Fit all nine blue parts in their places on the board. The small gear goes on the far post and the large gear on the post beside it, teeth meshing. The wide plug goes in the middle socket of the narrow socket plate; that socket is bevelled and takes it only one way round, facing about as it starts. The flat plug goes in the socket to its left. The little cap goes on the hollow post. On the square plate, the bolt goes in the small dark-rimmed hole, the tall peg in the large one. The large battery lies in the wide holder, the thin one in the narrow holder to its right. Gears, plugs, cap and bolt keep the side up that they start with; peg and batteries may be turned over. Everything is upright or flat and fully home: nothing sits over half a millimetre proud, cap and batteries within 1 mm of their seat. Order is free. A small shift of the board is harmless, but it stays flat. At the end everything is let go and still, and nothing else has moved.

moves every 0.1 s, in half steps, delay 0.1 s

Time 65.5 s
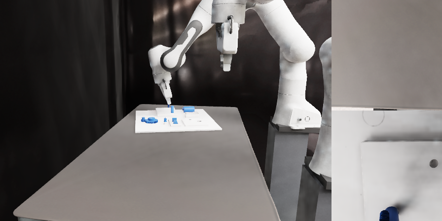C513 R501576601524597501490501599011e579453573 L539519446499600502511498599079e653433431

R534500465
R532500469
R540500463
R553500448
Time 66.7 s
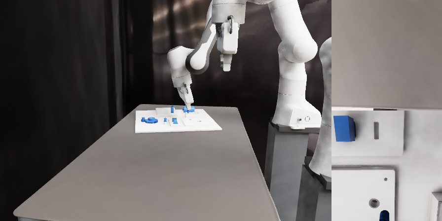C513 R524578577524597502490501599011e591441565 L539519446499600502511498599079e653433431

R510514487
R505508493
R502510496
R502516499
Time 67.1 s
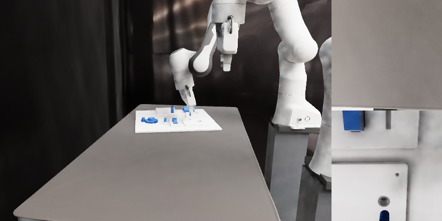C513 R526581575524597502490501599011e590442565 L539519446499600502511498599079e653433431

R502516499
R498514501
R498510501
R498508501
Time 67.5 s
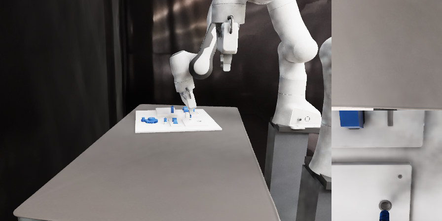C513 R527583575524597502490501599011e589443565 L539519446499600502511498599079e653433431

R498506501
R496502501
hold
hold
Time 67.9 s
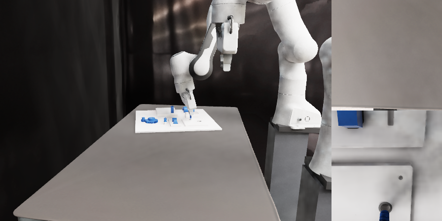C513 R527584575524597502490501599011e588443565 L539519446499600502511498599079e653433431

hold
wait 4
R500502500
R500504500
R498506501
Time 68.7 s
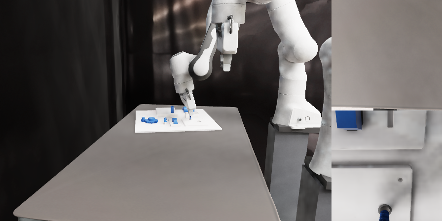C513 R526584575524597502490501599011e587443565 L539519446499600502511498599079e653433431

R498506501
R500506500
R500504500
R500504500
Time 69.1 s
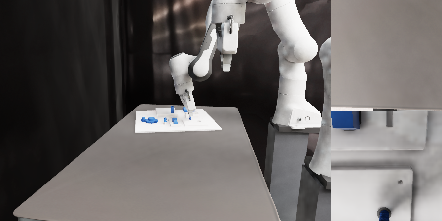C513 R526585575524597502490501599011e587444565 L539519446499600502511498599079e653433431

R500506500
R500508500
R500510500
R500510500
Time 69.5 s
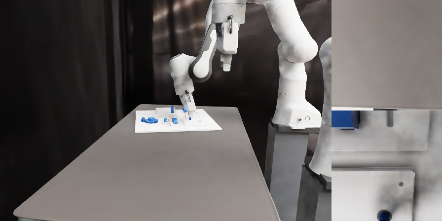C513 R526587575524597502490501599011e586445565 L539519446499600502511498599079e653433431

R500508500
hold
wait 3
R500500500500500500514
R500500500500500500510
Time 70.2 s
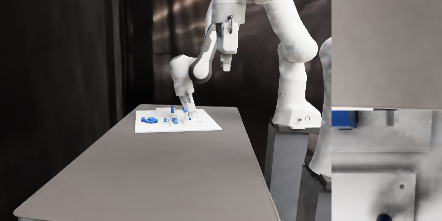C513 R526588575524597502490501599013e585445565 L539519446499600502511498599079e653433431

R500500500500500500506
hold
hold
hold
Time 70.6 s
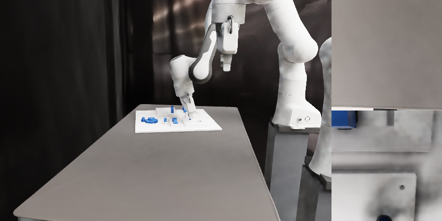C513 R526588575524597502490501599018e585445565 L539519446499600502511498599079e653433431

hold
R500486500
R500476500
R496466508
R492466516
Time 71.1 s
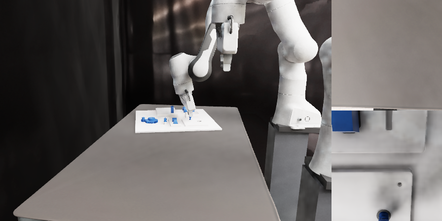C513 R526584575524597502490500599018e587444565 L539519446499600502511498599079e653433431

R482470538500500500513
R470472552498498501513
R480486536498498501507
R479490535
